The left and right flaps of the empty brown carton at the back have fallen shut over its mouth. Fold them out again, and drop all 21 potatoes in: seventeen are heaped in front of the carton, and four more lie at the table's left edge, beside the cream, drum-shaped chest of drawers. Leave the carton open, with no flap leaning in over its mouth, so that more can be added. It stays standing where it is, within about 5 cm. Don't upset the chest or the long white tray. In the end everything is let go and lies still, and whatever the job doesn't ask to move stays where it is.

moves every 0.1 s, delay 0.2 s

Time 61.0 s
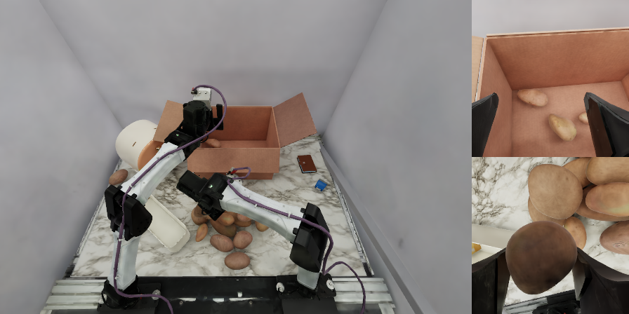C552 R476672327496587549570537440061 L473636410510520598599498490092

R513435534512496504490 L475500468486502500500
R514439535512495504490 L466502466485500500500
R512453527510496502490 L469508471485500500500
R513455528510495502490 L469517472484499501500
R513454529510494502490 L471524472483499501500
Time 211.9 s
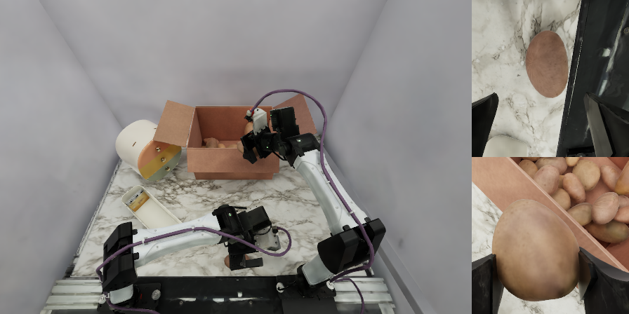C552 R513640369441557557571505570068 L504688290528596492505490401092

hold
hold
hold
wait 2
R501489505501500501490 L500506499502500499479
R502479512503501502490 L500512498504499499479
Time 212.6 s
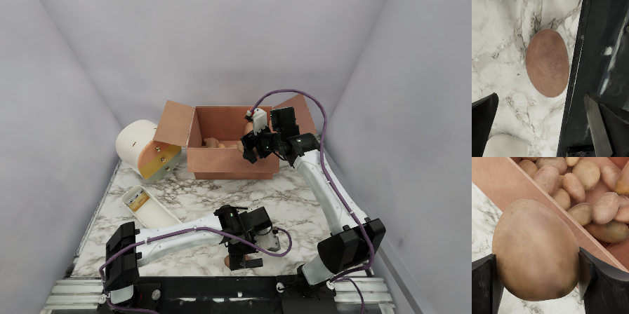C552 R513640369441557557571505570068 L504689290526596492505490401092

R503467520503502504490 L499523497507499498485
R503459525503502506490 L498531497508498497500
R506466528501504505490 L499531499508497496500
R509477528498506504490 L504525502507496493500
R512492530498509501490 L509518504505496492500
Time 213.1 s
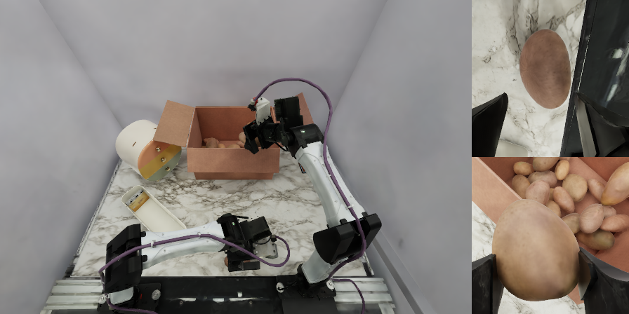C552 R515631376441553561573503568068 L502698288522597496503495400071

R513502533499511500490 L509516504504496492500
R514508536500511499490 L508514502503497493500
R515508541501512498490 L505515501502497494500
R513507544502511499490 L503513501501497496500
R511510544502510499490 L502511501501497497500
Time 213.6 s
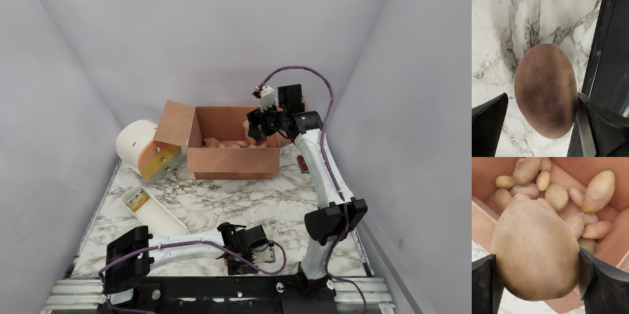C552 R519630388445553565578503563068 L502707288525597500503499400071

R505516539502508500490 L501509500500497497500
R500519537503507500490 L500509500500497498500
R496520533504506501490 L499508500500497498460
R493521530504505502490 L499507500500497499460
R493520525503505502490 L498506501500497499460
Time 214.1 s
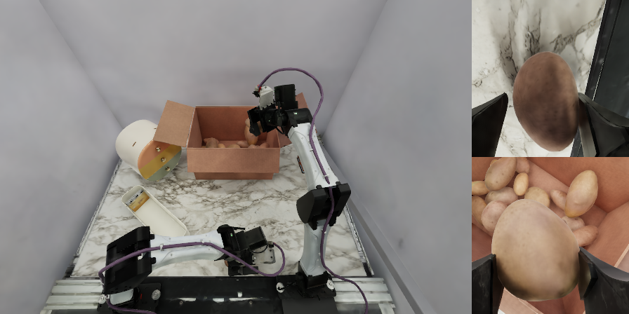C552 R522640401451555568582502557068 L503709287528596501503500400066

R493518521503505501490 L498505501500497499460
R497509513502505501525 L500496502500496499460
R500499504502504501525 L502486503500496499490
R504489492500504501524 L505474505500494498490
R509487479497504500500 L509463506500493497490
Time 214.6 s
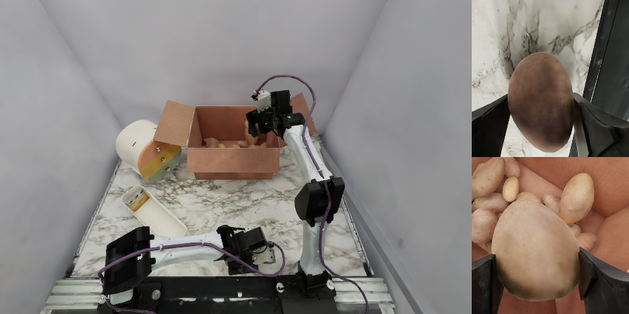C552 R521647407453554570583501555079 L503709287529596501505499400062

R513485469495505499500 L511450512501490495490
R514482462494505499500 L510442516502489494490
R514484463494505499500 L504444518502488495490
R514492464493505499500 L498443524503487493490
R515502465491506498500 L495442529504486491490
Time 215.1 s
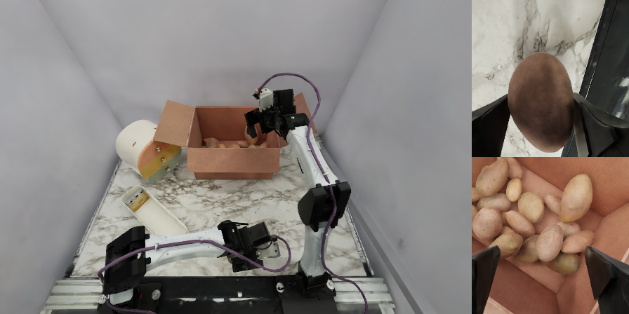C552 R522641402453552571583500555092 L507700289530595503512500401062

R516508465490506498500 L494439533505486489490
R513508473491506498500 L498446526505489489490
R513508471492506499500 L499445527507489487490
R514508468493507499500 L497446528507489487490
R514510467493507499500 L497448527507490487490
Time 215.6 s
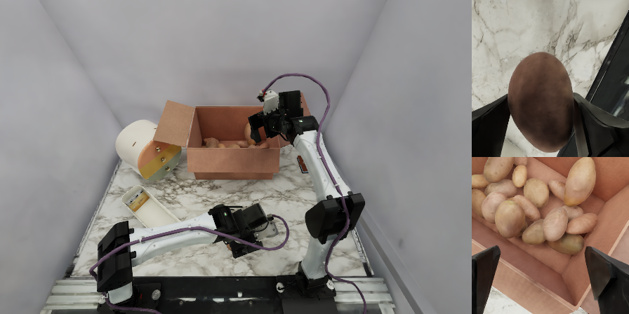C552 R525638393454555570584502554092 L505689299533594511526502404062

R514504465496507499500 L496443534508489485490
R514500465497507500500 L495439536510488484490
R513501470497507500500 L497443530510490485490
R511500473498507500500 L497440531510489484490
R511502474498507500500 L497438533511489483490
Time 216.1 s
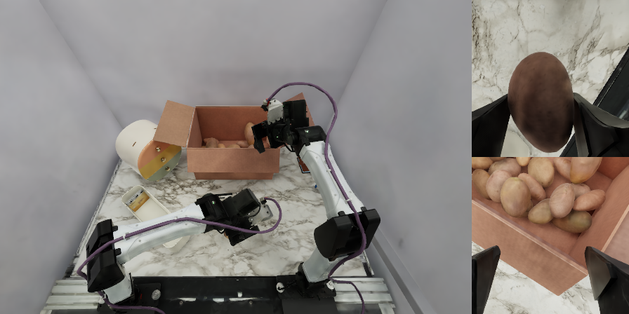C552 R529640380456558568585503552092 L503680308538590520537505407062

R511507471497507499500 L495436537511488482490
R510506470497506499500 L493432540512487482490
R510504471498506499500 L493429540513486481490
R509504471498506500500 L494427539513486481490
R508506479497506500500 L496438528511490484490
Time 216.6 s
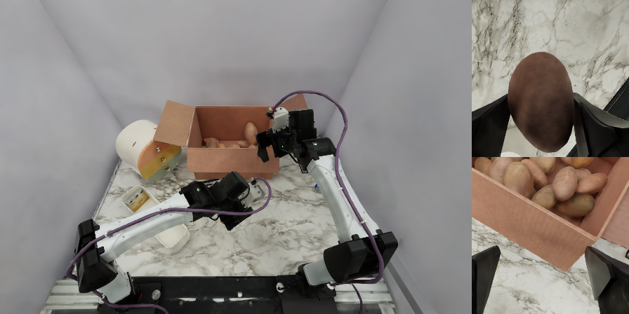C552 R532640370458558570587503549092 L499670319543585531550507413062

R508507480497506500500 L494438528511490484490
R508508479497506499500 L492437528511489484490
R509512474496506499500 L489432531511488483490
R509509474497506499500 L487427535512487483490
R507507476497505499500 L485426535512486483490
